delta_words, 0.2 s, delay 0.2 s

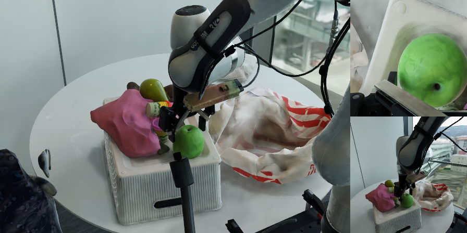R 30 811 1070, 0 100 -1, -84 -1 -54, 88. Camera 1017, 0 57 82, 100 0 0

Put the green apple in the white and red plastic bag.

R right 5 down 18 near 3 tipaway 0
